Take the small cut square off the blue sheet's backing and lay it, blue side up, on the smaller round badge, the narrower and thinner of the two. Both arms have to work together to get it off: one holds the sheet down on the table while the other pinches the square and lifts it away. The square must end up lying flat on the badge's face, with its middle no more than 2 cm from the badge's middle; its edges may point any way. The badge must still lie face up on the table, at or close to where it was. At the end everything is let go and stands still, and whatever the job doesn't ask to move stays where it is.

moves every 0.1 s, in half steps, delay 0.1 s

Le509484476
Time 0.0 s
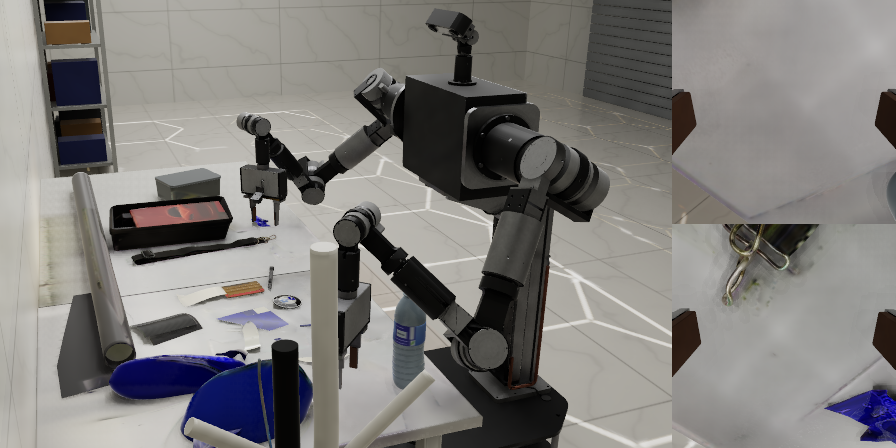C520 R448702799501600500411501546075e484689842 L508699569499600499539501592075e573677559

Le517466453
Le517458447
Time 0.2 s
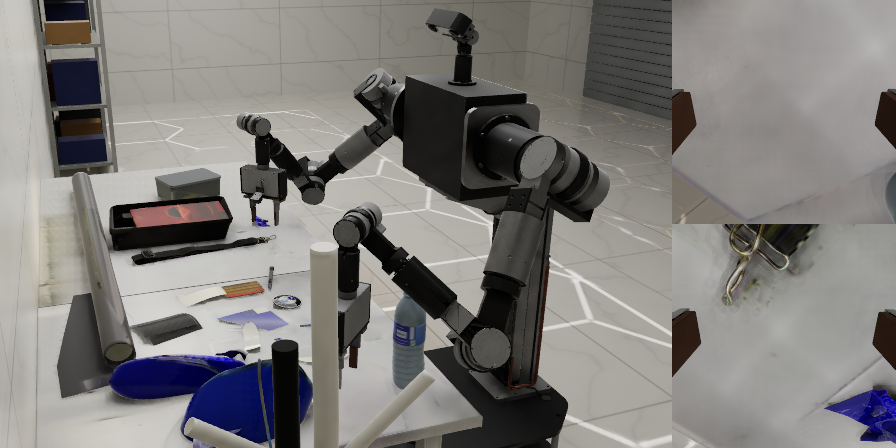C520 R448702799501600500411501546075e484689842 L508699570499600500539501592075e574675556

Le517456449
Le516452450
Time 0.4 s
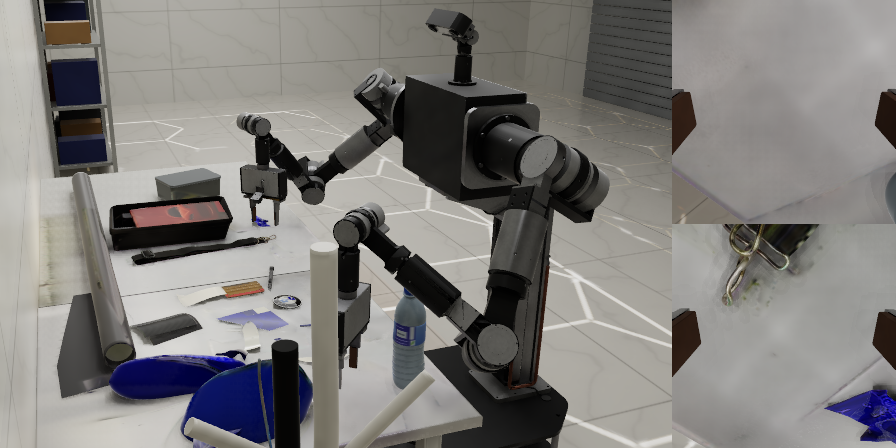C520 R448702799501600500411501546075e484689842 L508699570499600500539501592075e575670550

Le515450452
Le516446450
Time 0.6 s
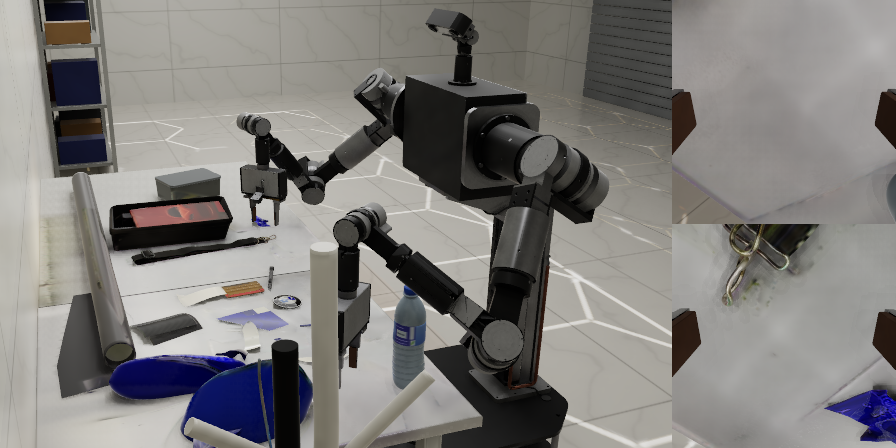C520 R448702799501600500411501546075e484689842 L507699569498600499540501592075e577666545

L504502499
L504502499
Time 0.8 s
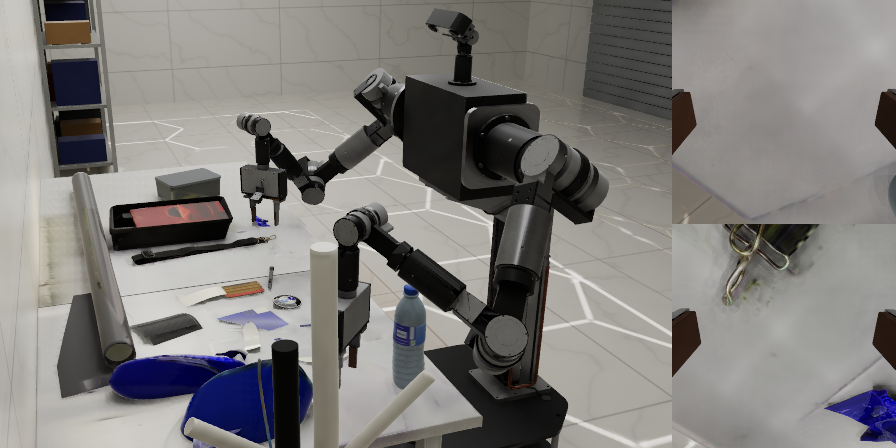C520 R448702799501600500411501546075e484689842 L507699569498600499540502592075e577664544

L503502503
hold
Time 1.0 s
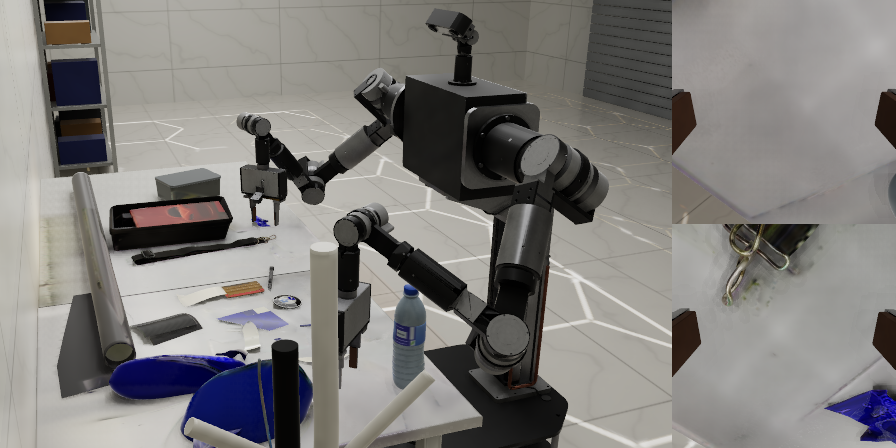C520 R448702799501600500411501546075e484689842 L508699569499600499539501592075e578663543

hold
hold
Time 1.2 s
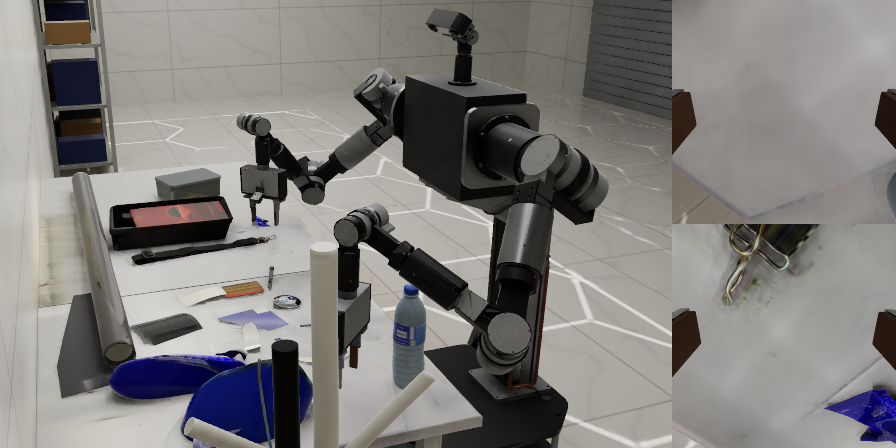C520 R448702799501600500411501546075e484689842 L508699569499600499539501592075e578662542

hold
hold
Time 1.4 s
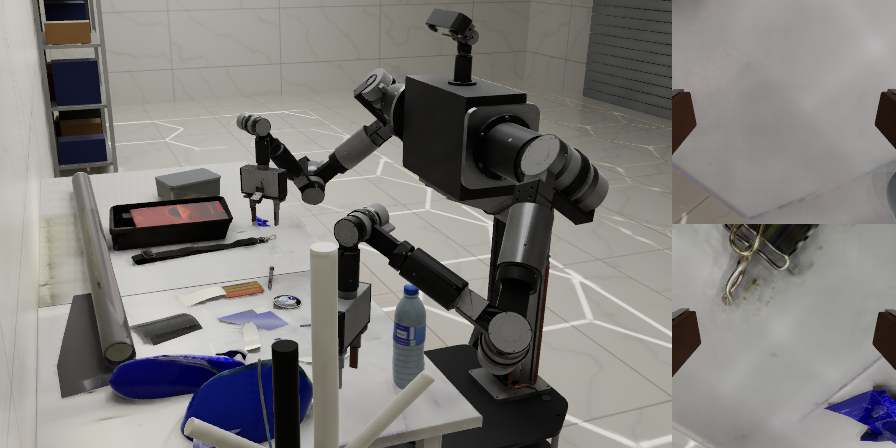C520 R448702799501600500411501546075e484689842 L508699569499600499539501592075e578661541

hold
hold
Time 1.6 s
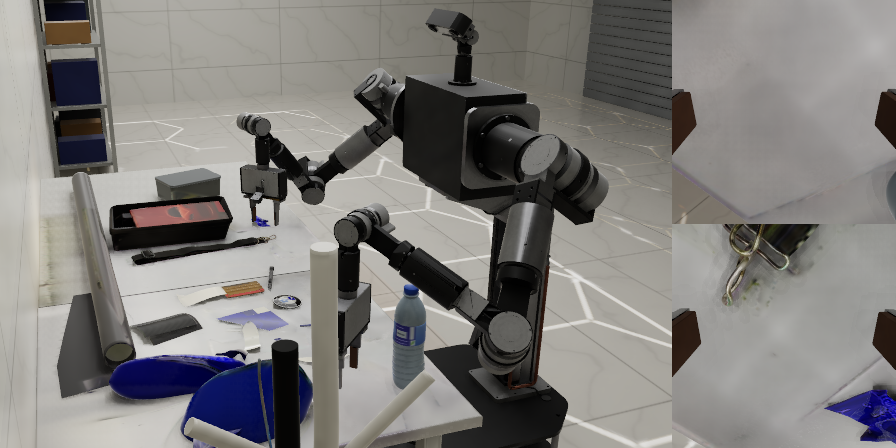C520 R448702799501600500411501546075e484689842 L508699569499600499539501592075e578661541

R501488481499502502466 L496470501511494498460
R501478462497504501466 L490438503524488498460
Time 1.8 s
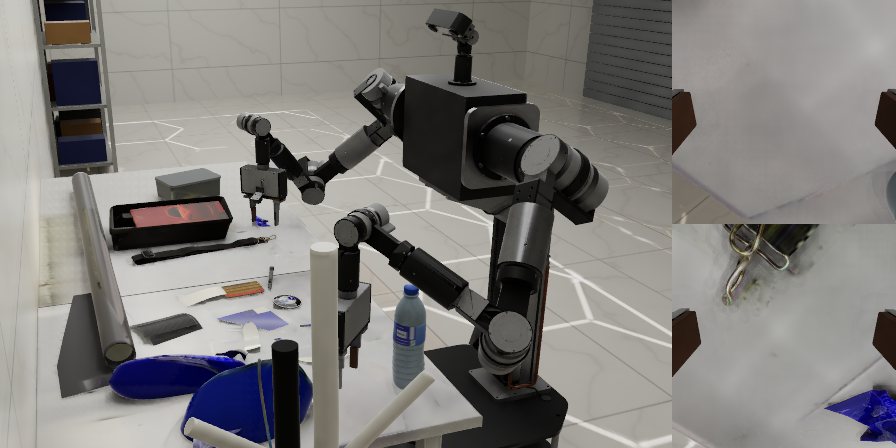C520 R448702798501600500411501546065e484689841 L508698570499600501538499592064e578660541

R499468438497508503485 L472404496532480499460
R501464422496510505500 L457384489539474499461
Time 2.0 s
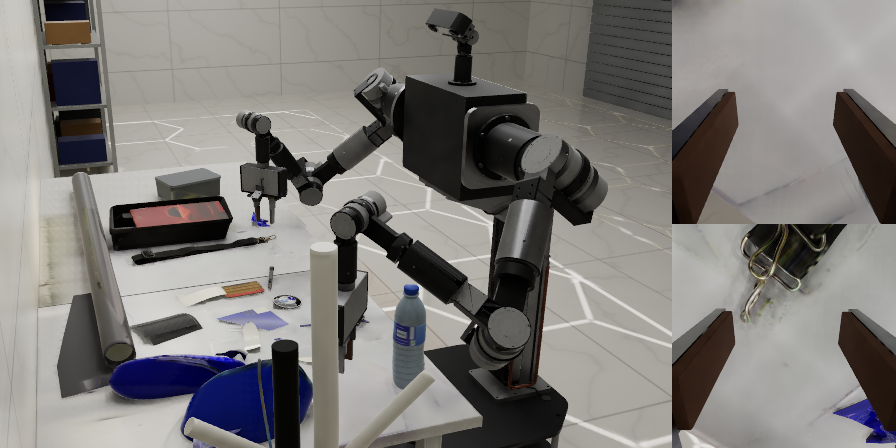C520 R449698792500600499413500549043e481688834 L506687569500599515531486594025e575656540

R500466413494508504500 L445378480535472498475
R500472411494508504500e478482432 L443380475529474496500
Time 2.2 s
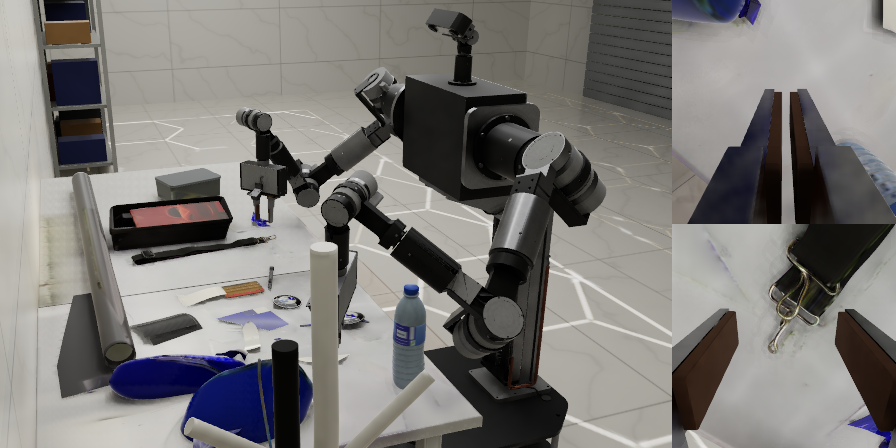C520 R449696785498600497414500552042e479687828 L502677568499597526523475594002e571651540

R502480407496510505500e485484437 L437382475521476495500
R501488409496510505500 L433384474512474491500
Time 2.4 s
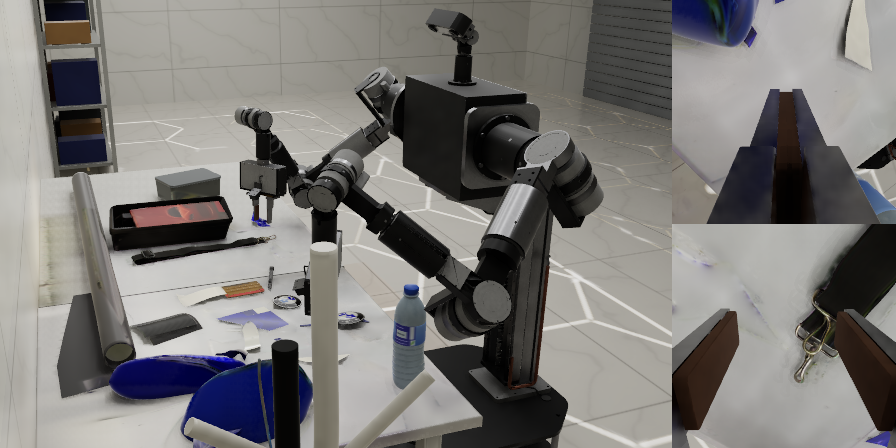C520 R449693775496600496416499555041e477686820 L495665565499594535513466593000e565643540

R502494407494508504500 L423390489505474491500
R502498407494508504500 L415398505503476492500
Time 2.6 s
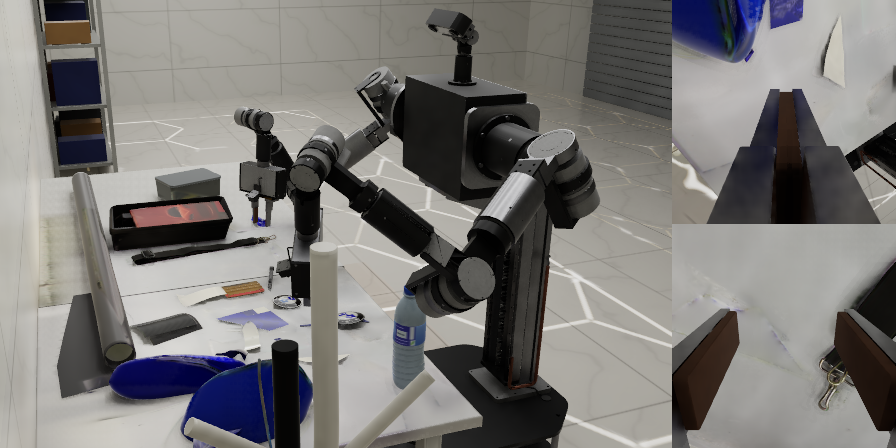C520 R449692765494600494419499558041e477685813 L488653563498592538502462592000e557632542

R504498408496508505500 L410430544501478492500
R504498408497510503500 L407458575502476490500
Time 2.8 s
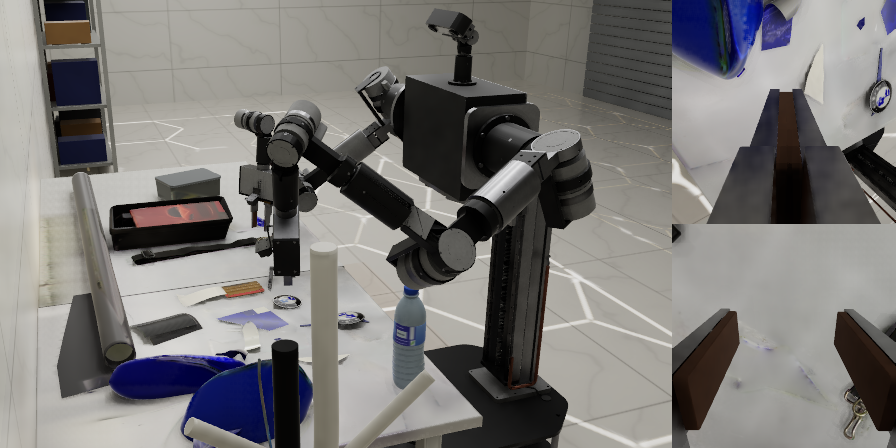C520 R449692755492599492421499561041e478684806 L478644565498592539493461592000e549622547

R504500408497510503500 L418496596502476490500e427484584
R504500408496508505500 L429522606502478490500e438514584
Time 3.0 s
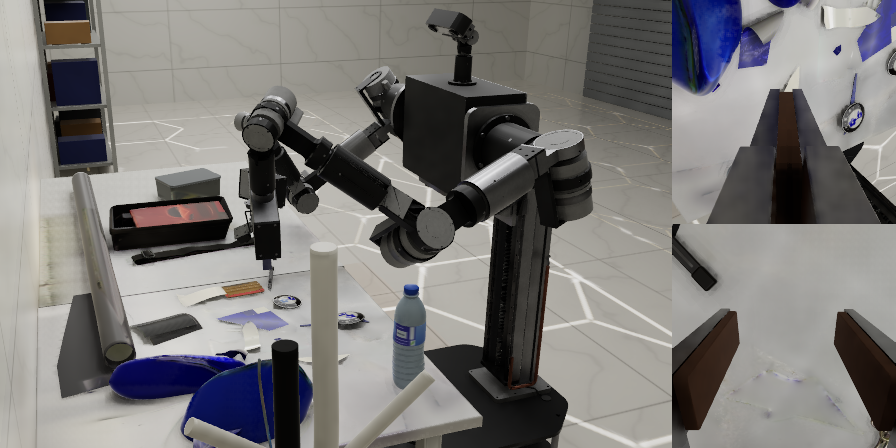C520 R449692745491599491423498564041e479683799 L469641573498592539482461591000e541617555

R502498407494508504500 L440542612502478490500
R504498408494510504500 L446548612500476489500
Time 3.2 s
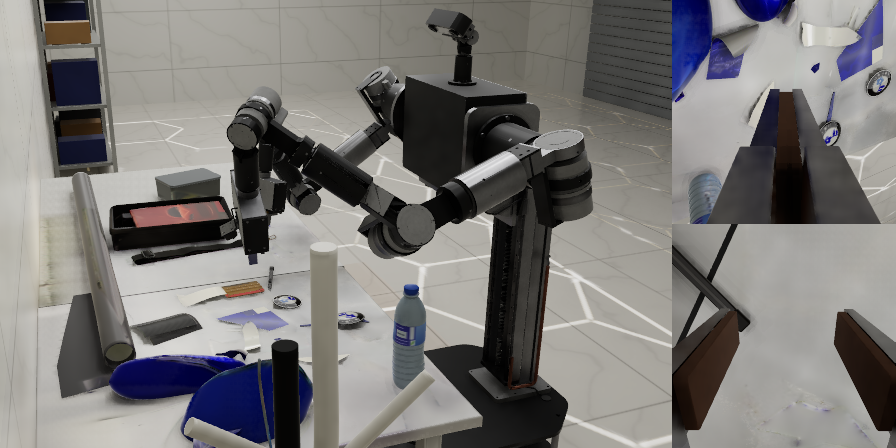C520 R449692735489599490425498567041e481681792 L461644585497592539473462588000e535619564

R504500408496510505500 L453556611500476489500
R504500408497508503500 L457562608502476490500
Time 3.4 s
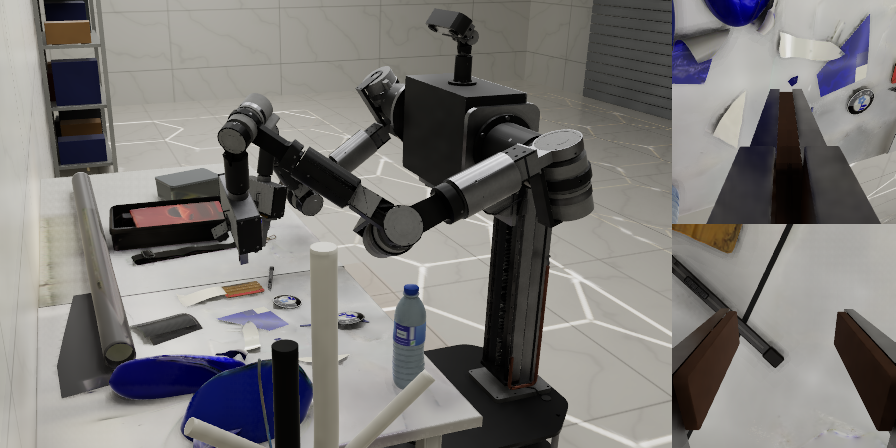C520 R449692726486598488428498570041e483680786 L456650597497592539463463585000e531622571

R504498408497508503500 L463568608502478490500
R504498408496510505500 L467572607500478489500e475546580
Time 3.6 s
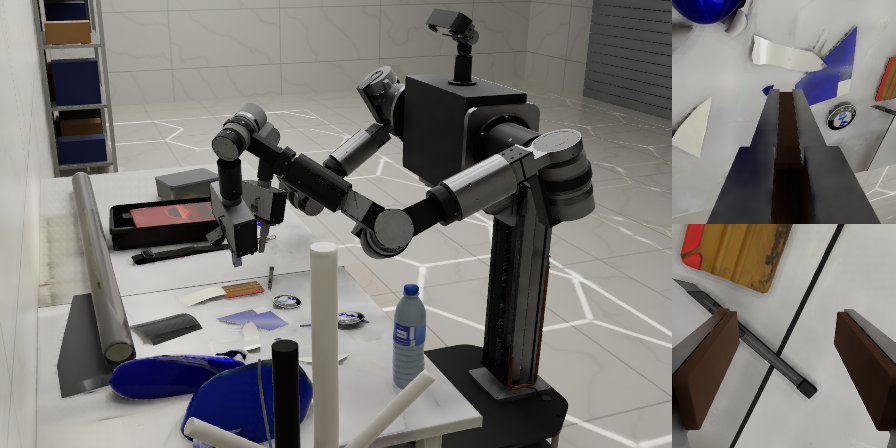C520 R449692716485598488431498572041e484677779 L451656608497592539454464581000e528626578

R504502408494510504500 L473578605500476489500e479550582
R504504408495508502500 L476580606500476487500
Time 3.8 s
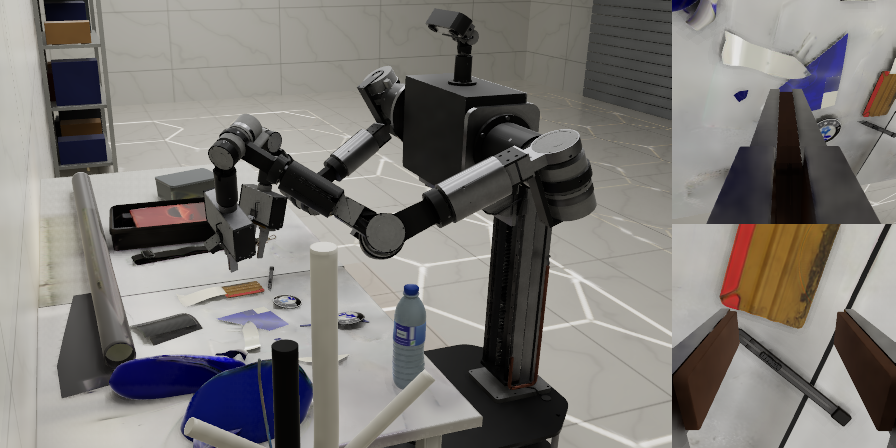C520 R449692706482597486434498575041e486675773 L448664619497592538445467576000e525631586

R505510410497508503500 L482584602500476487500
R504514412496510505500 L485586599500476489500
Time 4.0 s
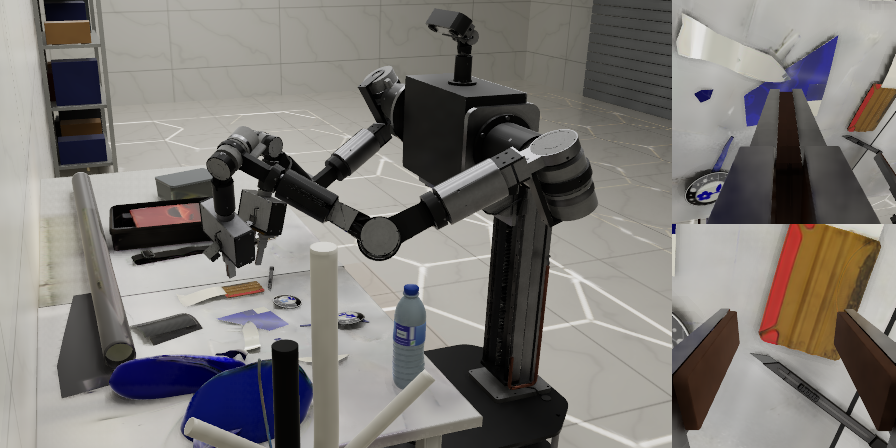C520 R449693696481597485436499577041e489672768 L445673631498592538436469571000e524635594

R504520412496510505500 L485588599500476489500
R504524412496508505500 L487588600500476489500
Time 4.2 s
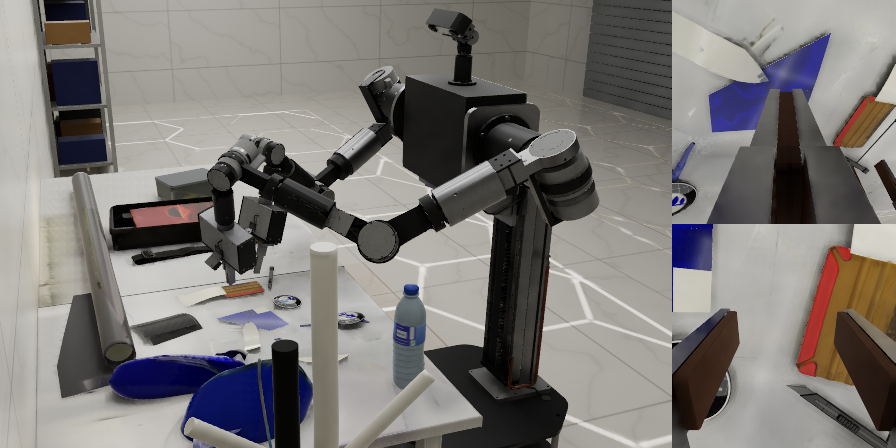C520 R450695686478596484439499580041e491669763 L443682641497593538429472564000e524639601

R504524425497508503500e508470467 L489576588501480492500
R504522437497508501500e503472474 L490566575501484492500e495502538
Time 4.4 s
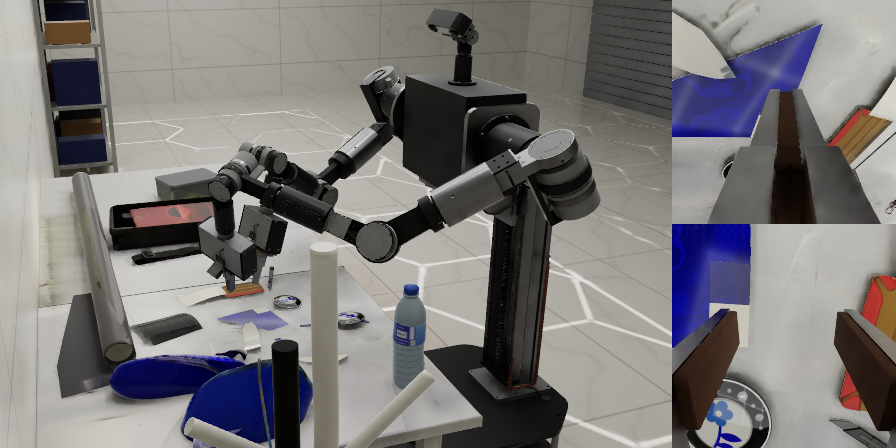C520 R450697677476596484442499582041e493666758 L441691651497593538422475557000e523642607

R500518453 L492550557500488494500e493490525
R502514465499504502500 L494536540499490496500
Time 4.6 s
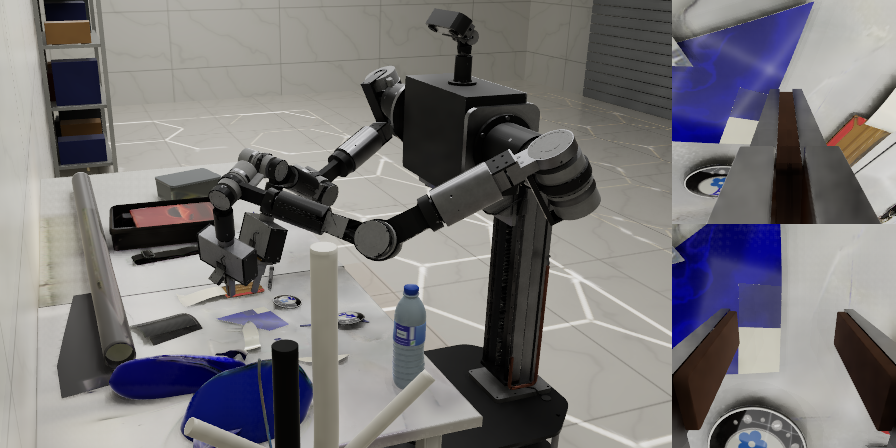C520 R450700671475595483444500583041e494664756 L440697659498593538418476553000e523642611

R501508481 L498520523499494497500
R502502494 L502506505
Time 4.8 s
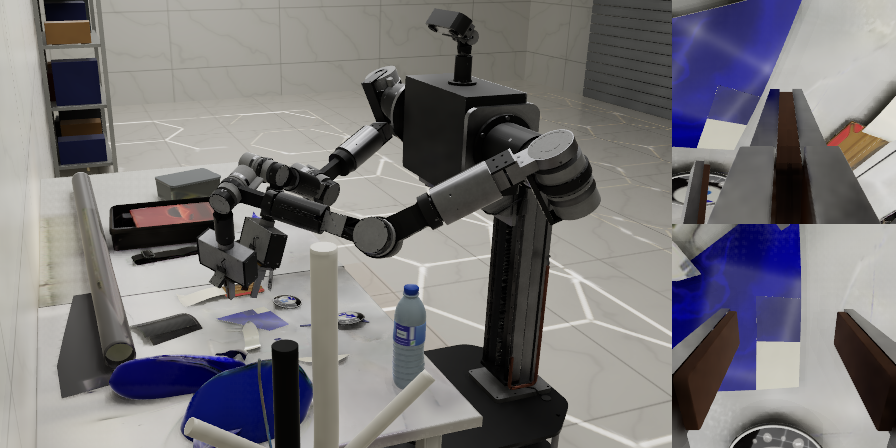C520 R450701668474595483445500584041e495662754 L440701662498593538416478550000e522642614

hold
hold
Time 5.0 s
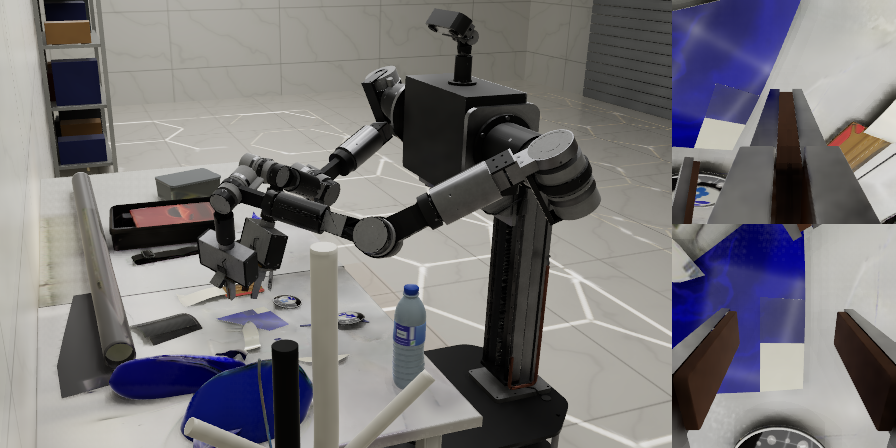C520 R450701667474595484446500584041e495662753 L440701663498593537416478550000e522642614

hold
R499516497497500501500 L499516497
R498532495496500505500 L498532495500502500500
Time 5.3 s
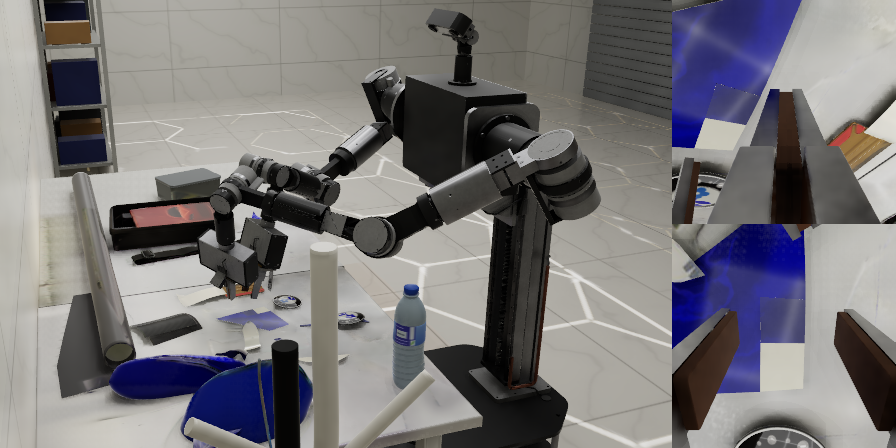C520 R450702667474595483445500584041e495662754 L440702662498593537416478550000e522642614

R499540497 L499540496
R501540498499502502500 L499540497
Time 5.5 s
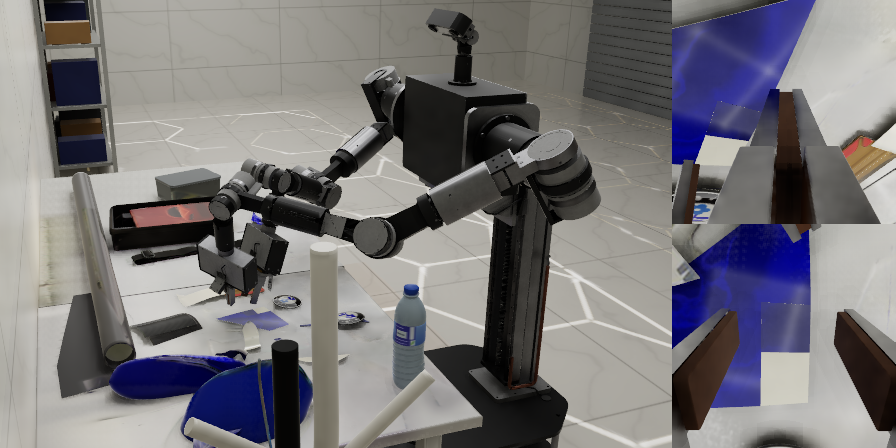C520 R450705667472594482445500584041e496665755 L439705662498593537416478550000e523643614

R501534498 L501532498e498494493
R500526500 L500524500e497490490
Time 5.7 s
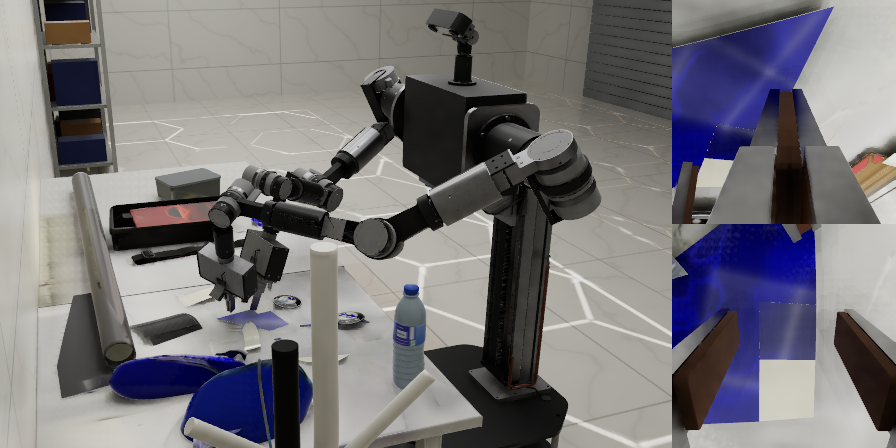C520 R450710666471594482446500584041e497666755 L439710662498593538417478551000e523643614

R500516500e490504509 L499518496
R500510500e488502509 L501510498
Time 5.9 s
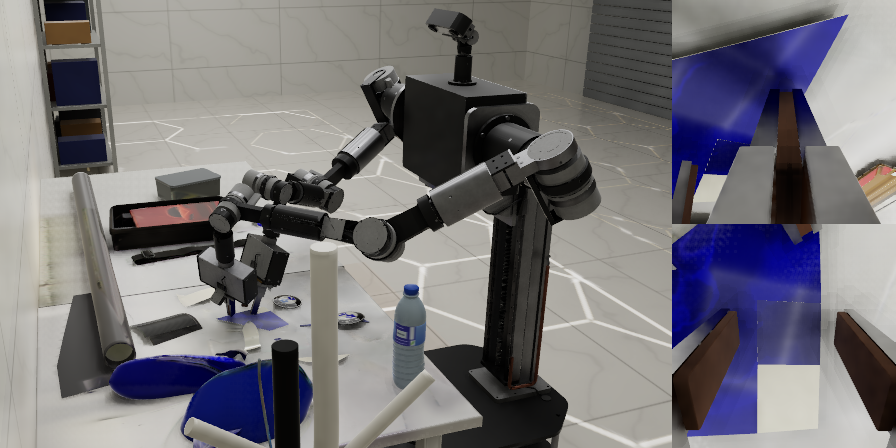C520 R450712666472594482446500584041e497667756 L439712662498593537416478550000e523642613

R497504501 L500504500
hold
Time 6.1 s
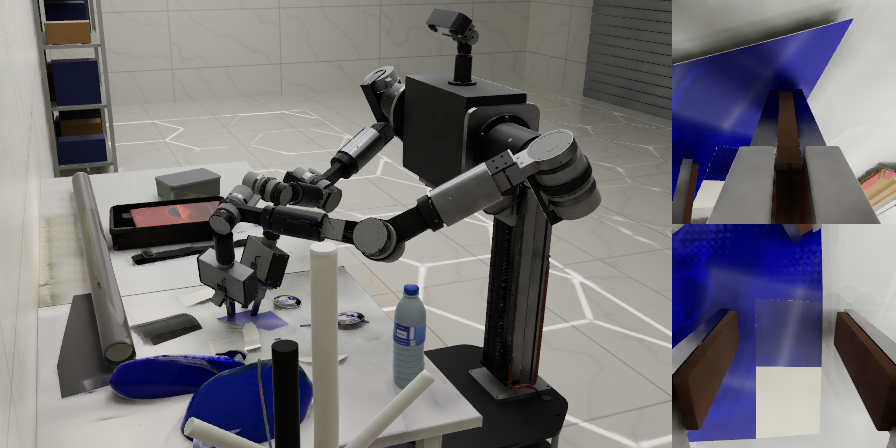C520 R450712666471594482446500584041e496667756 L439712661498593537416478550000e523643614

hold
hold
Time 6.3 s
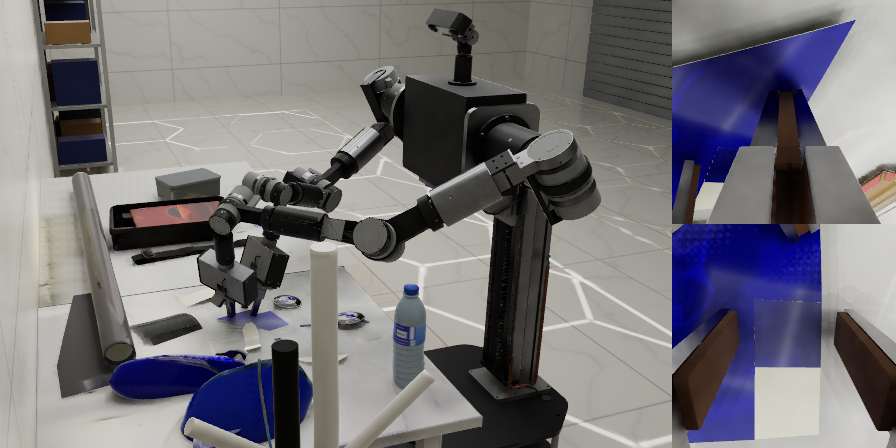C520 R450712666471594482446500584041e496667756 L439713661498593537417478550000e523643614

hold
R500502500 L500502500
R500504500
R500504500
hold
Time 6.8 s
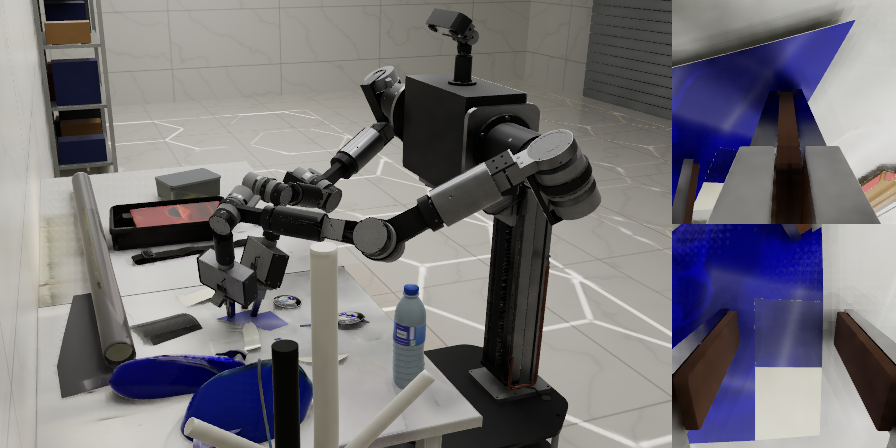C520 R450713666471594482446500584041e496667756 L439713661498593537417478551000e523643614

L501502503
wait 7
L500502500
R500500500499500502484
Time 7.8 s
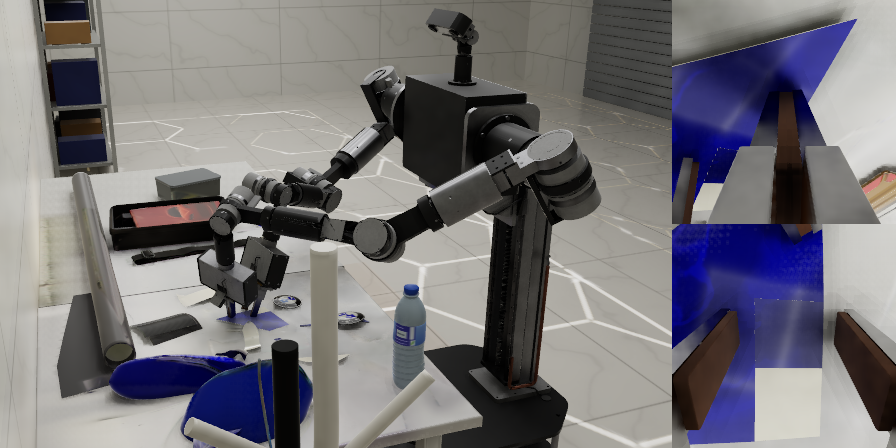C520 R450713666471594482446500584041e496667756 L439713662498593537417478551000e523643614

R500500500499500502484
R500502500500500500492
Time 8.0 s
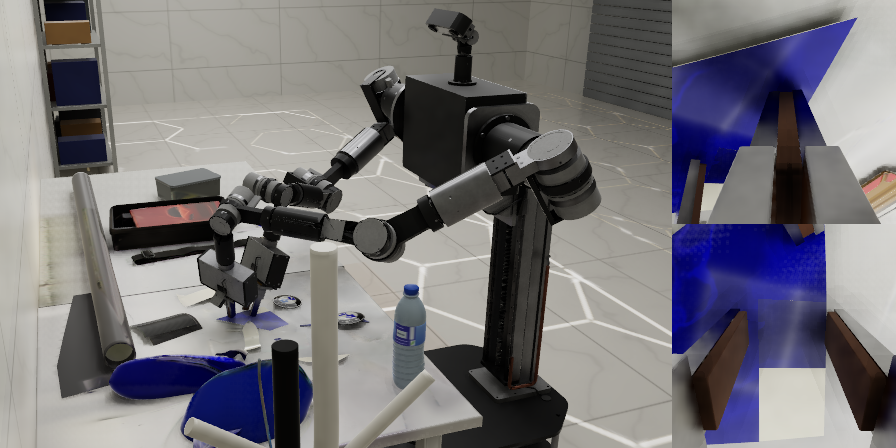C520 R450713666471594482446500584031e496667757 L439713662498593537417478551000e523643614

hold
hold
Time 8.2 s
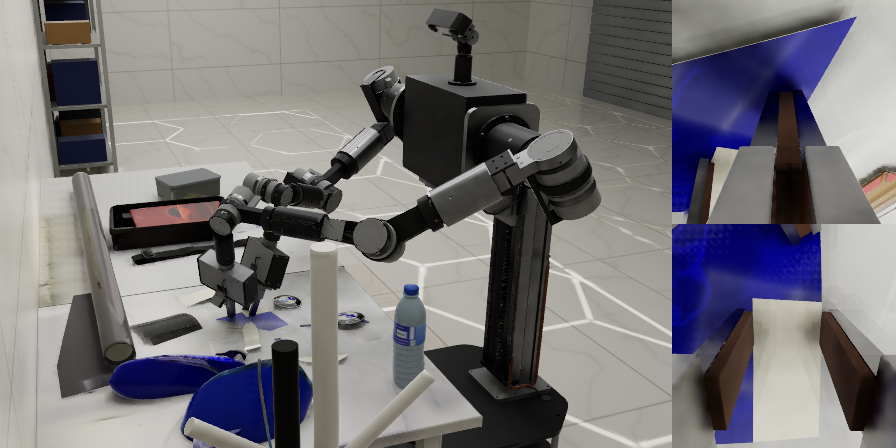C520 R450713666471594482446500584028e497667757 L439713662498593537417478551000e523643614

L500500500
R500500500500500500507 L501500498
L501500498
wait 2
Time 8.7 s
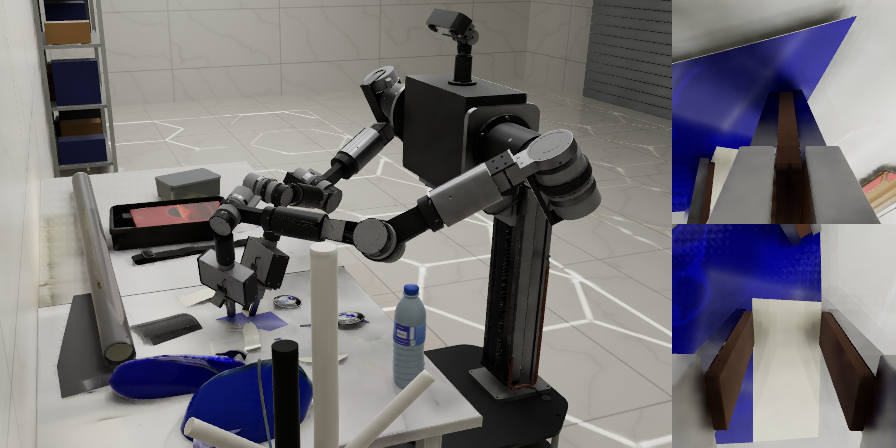C520 R450713666471594482446500584028e496667757 L439713662498593537417478551000e523643614

R500498500
R500494500
R500488500
R500484500
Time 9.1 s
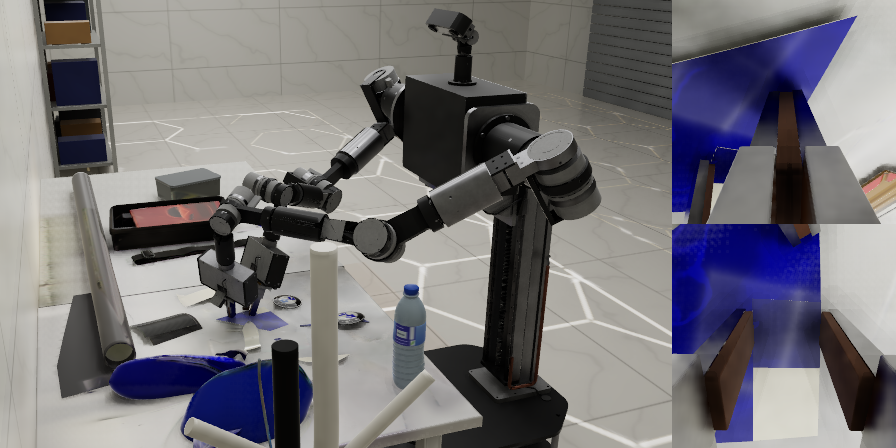C520 R450712666471594482447500585028e496667757 L439713662498593537417478551000e523643614

R501480498 Le496486494
R501476498 Le495484492
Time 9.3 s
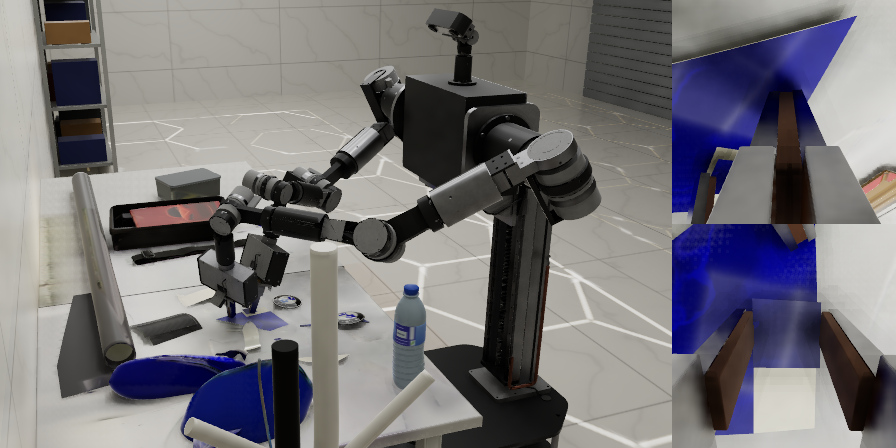C520 R450711666471594482447500585028e496667756 L439713662498593537417478551000e523643613

R511476506
R521476514e492506510
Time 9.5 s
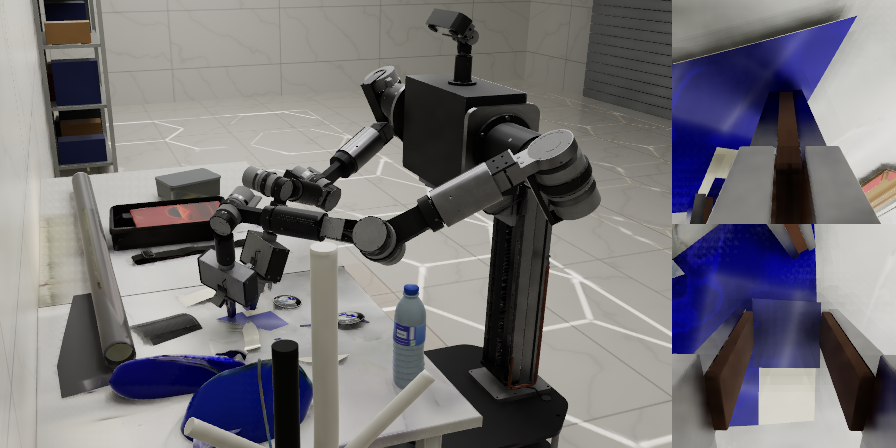C520 R450708667471594482446500584028e496666756 L439713662498593537417478551000e522642612

R540478525e497522520 L498490499
R553478536 L498480499
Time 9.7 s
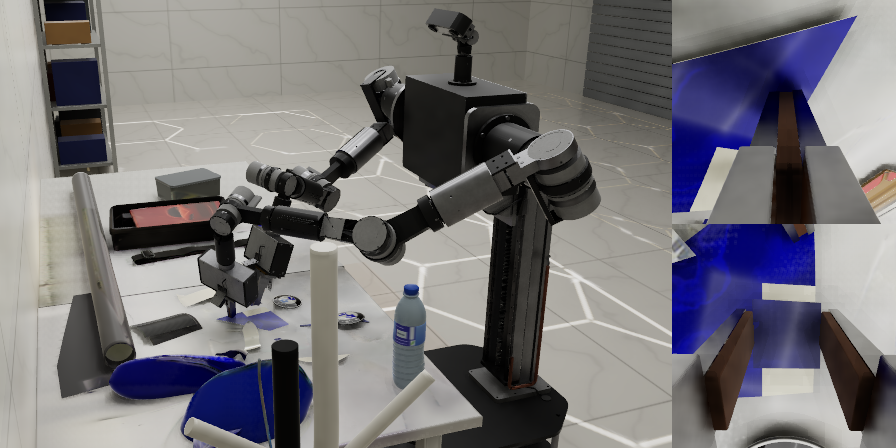C520 R454706669471594482447500585028e495668758 L440713662498593537417478551000e522641612

R562494540 L514458479496502501500
R562506540 L528442459489502500500
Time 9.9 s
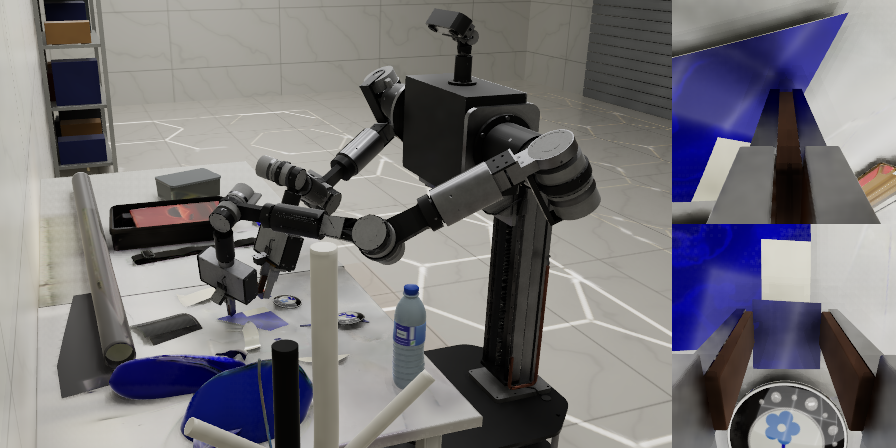C520 R460704673471594482446500584028e497671760 L440710661498593536417479551000e522641610

R552512534 L534456448487500500500e511506436
R542516526 L536468447487500500500e514508439
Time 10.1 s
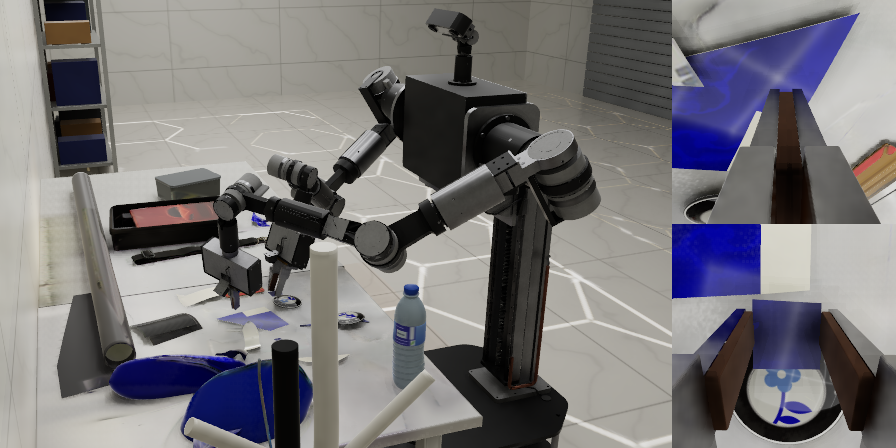C520 R466705677471594482446500584028e499676763 L444704656499595532417481552000e523642604

R529516519e494516521 L532478454489500500500
R521512514e484508520 L524484464494500500500
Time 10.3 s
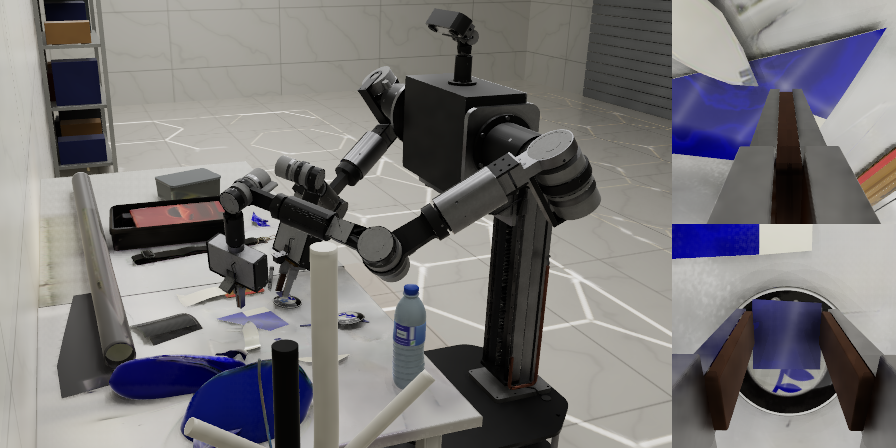C520 R470706679471594481446500584028e500679765 L447701651499596528417484553000e525643598

R506504506 L511492481
L501498496
